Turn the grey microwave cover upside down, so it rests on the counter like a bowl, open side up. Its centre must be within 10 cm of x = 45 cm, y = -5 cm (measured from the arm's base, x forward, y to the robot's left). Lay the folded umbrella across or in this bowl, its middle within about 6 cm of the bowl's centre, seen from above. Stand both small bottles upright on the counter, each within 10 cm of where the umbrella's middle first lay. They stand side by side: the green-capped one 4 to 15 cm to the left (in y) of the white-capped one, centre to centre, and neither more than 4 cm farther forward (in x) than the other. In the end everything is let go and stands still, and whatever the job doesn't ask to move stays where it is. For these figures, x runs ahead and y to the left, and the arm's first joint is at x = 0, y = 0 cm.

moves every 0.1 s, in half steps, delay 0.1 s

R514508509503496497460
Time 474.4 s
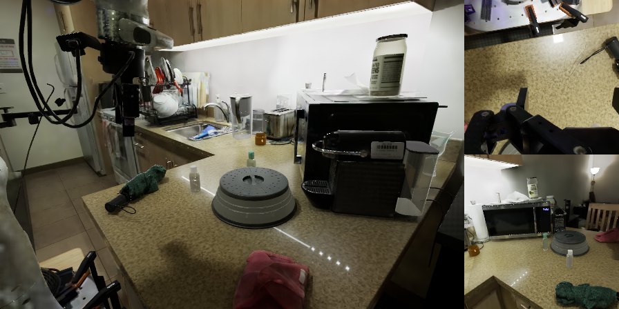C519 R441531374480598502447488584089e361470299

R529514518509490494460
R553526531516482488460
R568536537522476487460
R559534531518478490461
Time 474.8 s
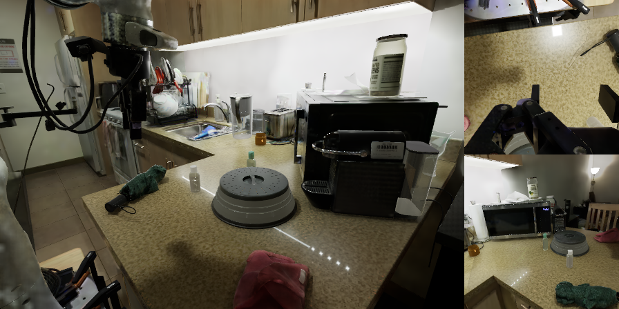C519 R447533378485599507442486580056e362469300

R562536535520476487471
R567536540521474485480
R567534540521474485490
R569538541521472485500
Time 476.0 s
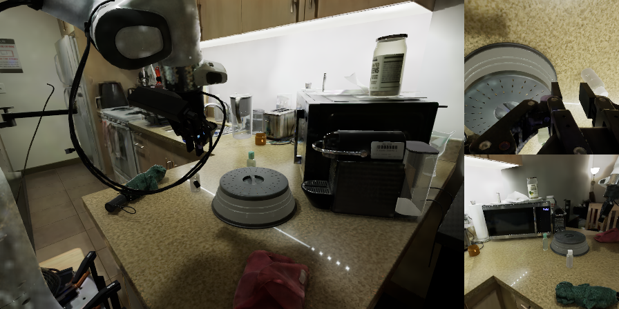C519 R477549395500594535414482548027e382461304

R572536551525474484500
R578536551525472484500
R577532547523474484500
R582532550523474482500
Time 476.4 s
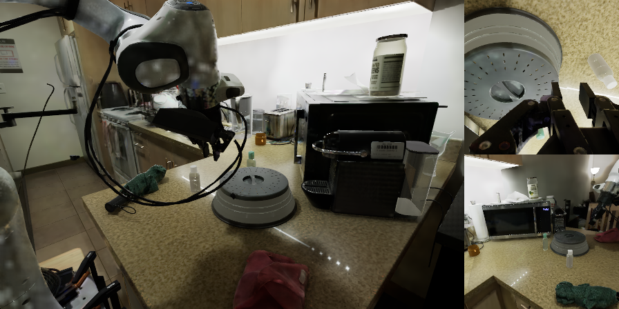C519 R486555401502588547408484534027e393458308

R588532551523474482500
R586530550521474483500
R590532551520474481500
R592530550520476479500
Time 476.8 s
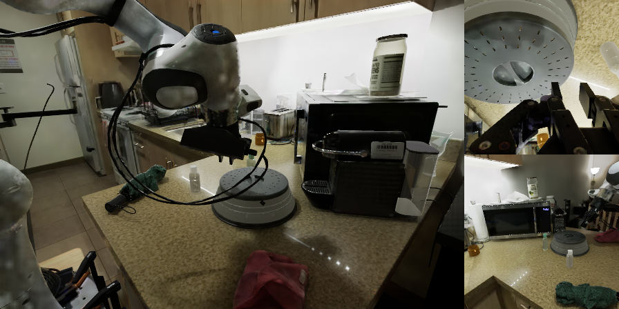C519 R496560408500582557403486521027e404457316

R589530547519476477500
R570522535512482483500
R561518531509484486500
R553510531509484488500
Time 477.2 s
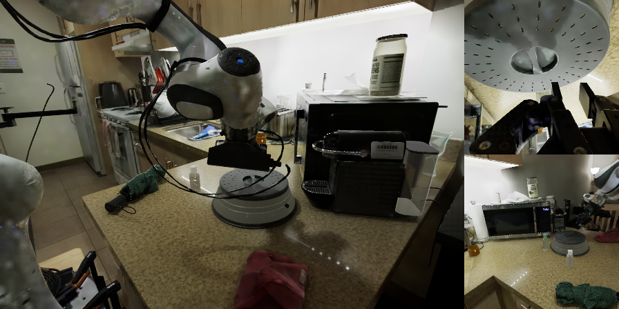C519 R505565412501577564401492511027e412457328

R548508530510486489500
R545506524508486490500
R540506521508488490500
R534504521506490492500
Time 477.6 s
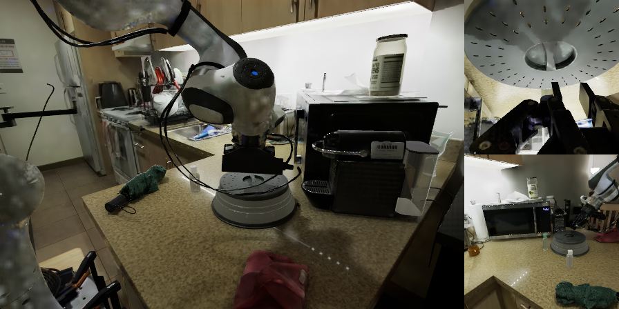C519 R510567415501574567400496506027e415458338

R531502517506490492500
R528502516506492492500
R530500513509492494500
R527498510507492494500
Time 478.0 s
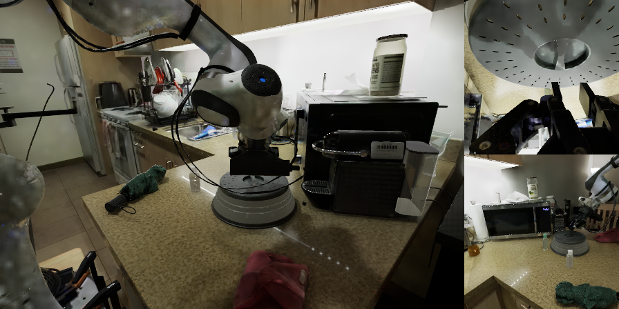C519 R512569418500573569400498502027e416459344

R522496507505494497500
R517494504505496497500
R514492505505496497500
R511490504505498497500
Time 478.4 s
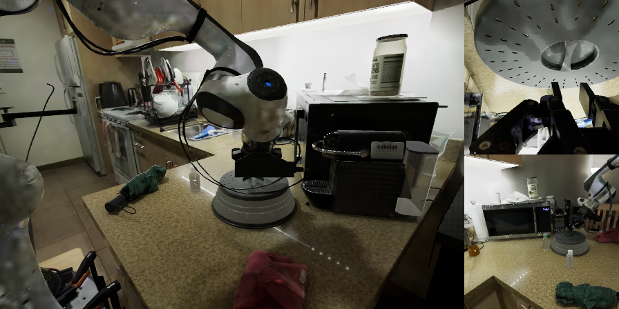C519 R514570418500572569400499501027e417460347

R511488504505498497500
R509490502
R506494501
hold
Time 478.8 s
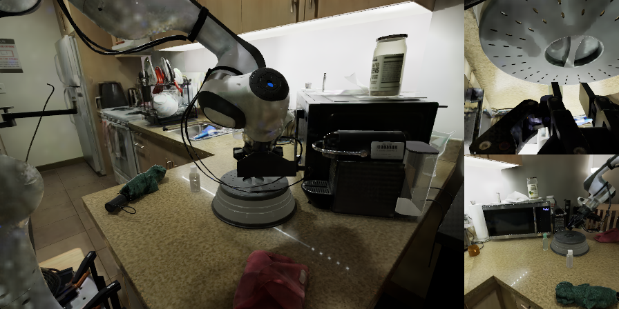C519 R515568419500571571400500500027e417460348

hold
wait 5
R496504501
R494510499
R494512499500498500500
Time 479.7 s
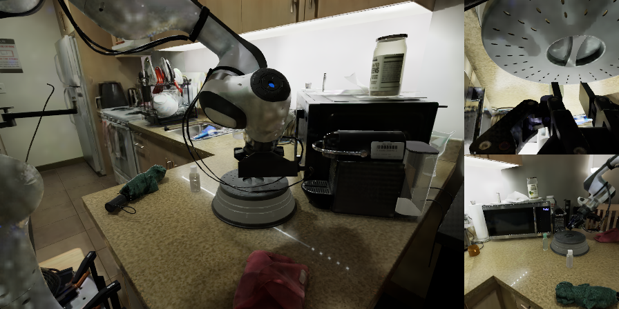C519 R515569419500571571400500500027e418460348

R490518500
R489520498
R489518496
R487520497499498502500
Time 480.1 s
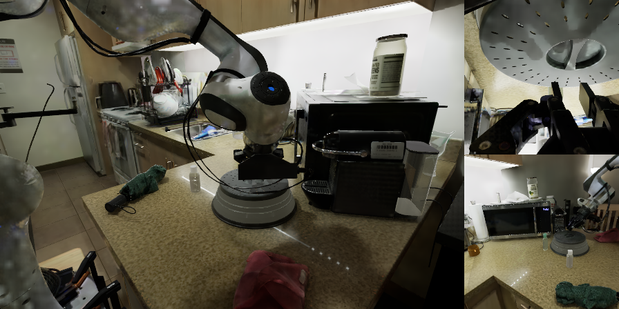C519 R515570419500571571400501499027e418461350

R485522497
R487520497500496502500
R486520495
R488522495
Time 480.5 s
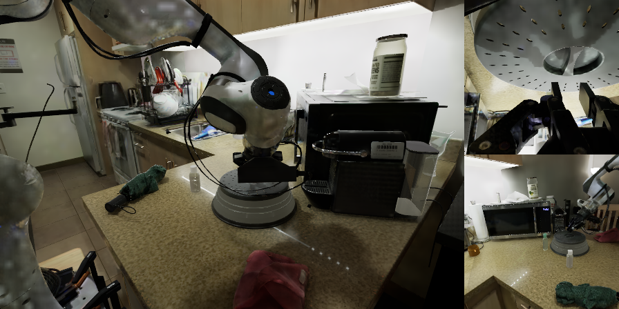C519 R514573419498571570400500498027e418461351

R489520496
R489520498
R489522498
R489520498
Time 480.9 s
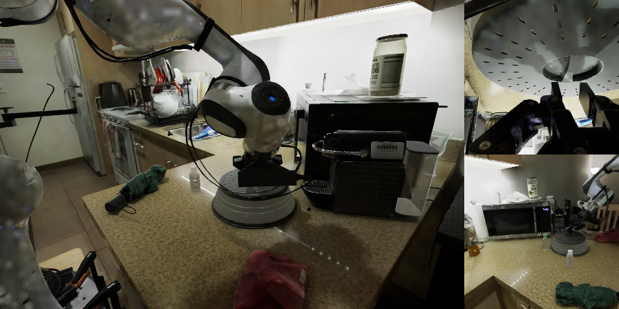C519 R514575418498571571400500497027e419462353

R489522498
R489522498
R489522498
R491522498
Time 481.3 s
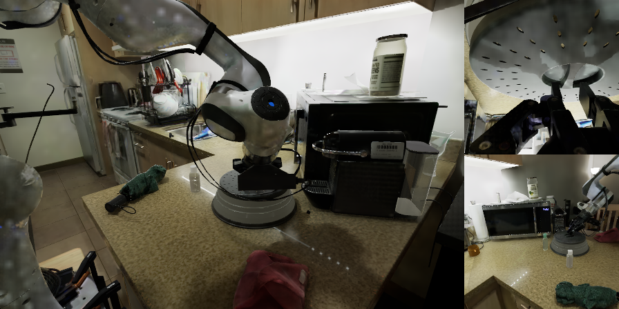C519 R514577418498571570400500497027e420463355

R491522498
R491520498
R491520498
R491520498
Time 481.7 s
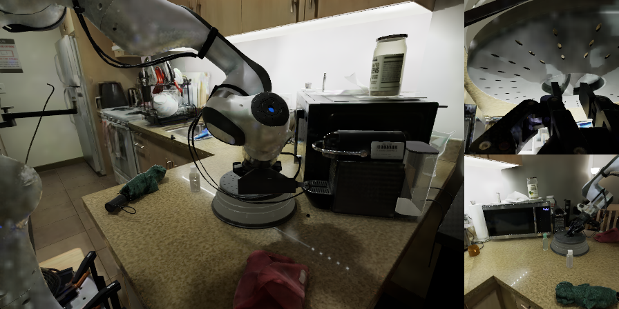C519 R514579418498571570400500497027e420464356

R491518498
R492518500
R492518500
R491522498
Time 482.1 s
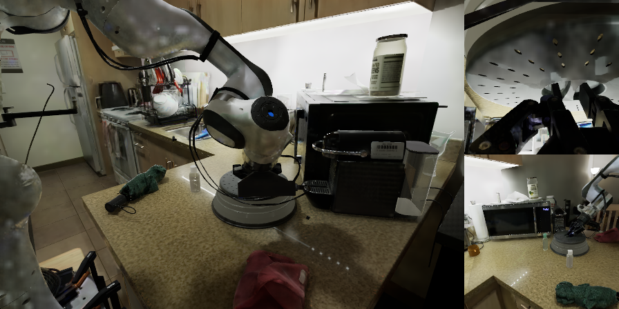C519 R514580418498570571400500497027e421464357

R491526498
R491530498
R500500500500500500500
hold
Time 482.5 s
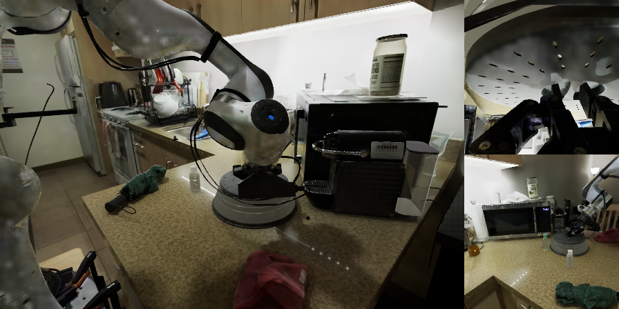C519 R514580419499569572400501497027e421464357

hold
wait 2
R498502499500500500473
R498502499498500500473
R496502499498500500477
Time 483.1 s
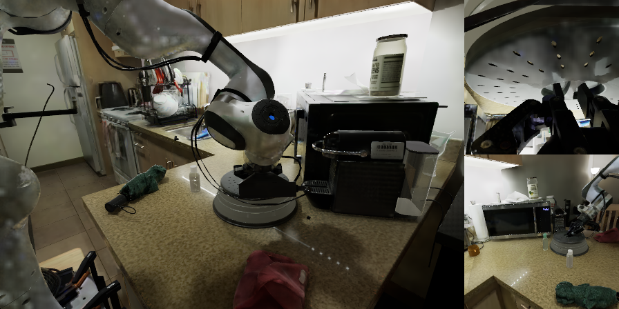C519 R514581419498569572400500497015e421464357

R498502499498500500486
R498500499498500500488
R498500499498500500489
R498500499498500500489
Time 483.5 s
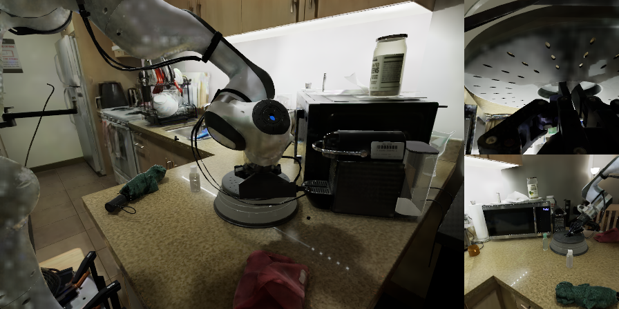C519 R514581419498569572400501497010e422464357

R498500499500500500490
hold
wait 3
R493482496496500501490
R488462495494500501490
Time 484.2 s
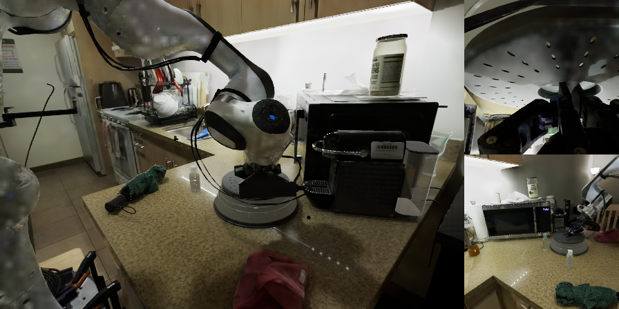C519 R514581419498570571400501497010e421464356

R482442492484492500490
R474424494475484500490
R468416495469480497490
R470414495466478496490
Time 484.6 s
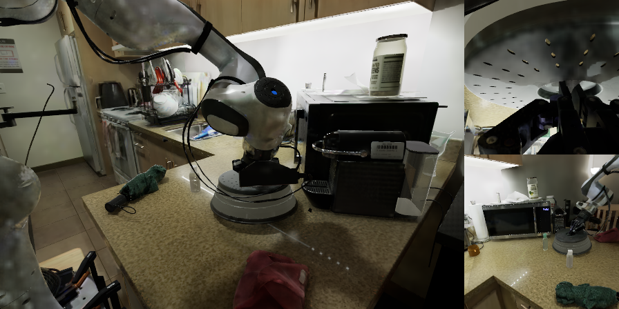C519 R511575416493580559401500488010e418461350

R471420490466476494490
R472428486466476494490
R473436482466476494490
R471442480464476494490
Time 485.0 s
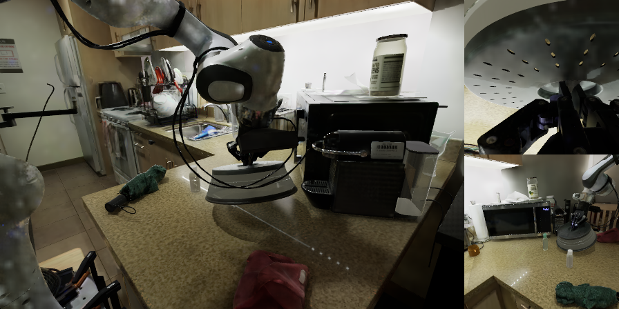C519 R508565413491591540404502474010e415458340

R470448478464476494490
R470450478463474492490
R474456477463474490490
R476460475460474489490
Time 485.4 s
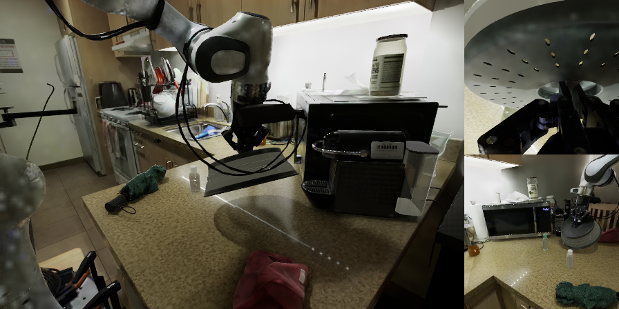C519 R505558409495598520409503459010e413457335

R479464474460476489490
R481468472460476487490
R485474471461476484490
R489480470461476483490
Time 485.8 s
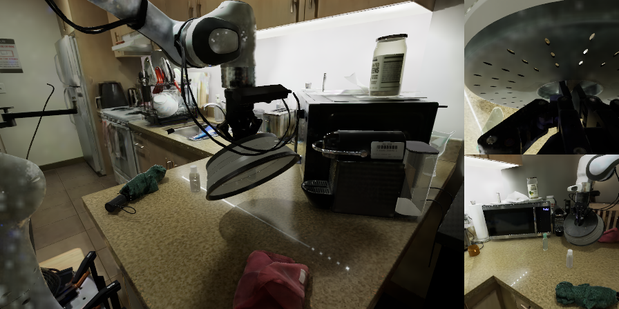C519 R504554405504600500416503445010e411457333

R491486469463478482490
R491490469462478480490
R490498467464478480490
R490504465464476478490
